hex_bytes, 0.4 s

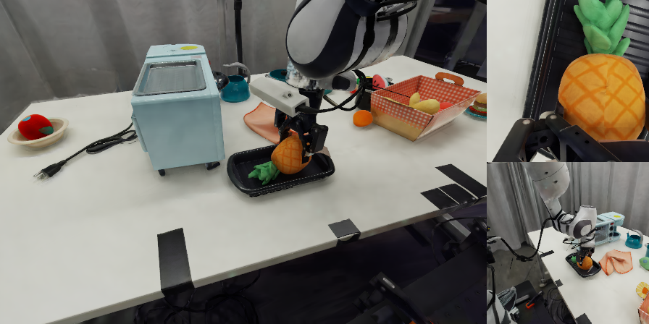R 108 347 462, -8 100 -4, -51 -1 86, 75. Camera 399, -2 63 78, 100 3 0

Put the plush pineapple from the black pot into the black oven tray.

7FD7FC7FD8008008009A6
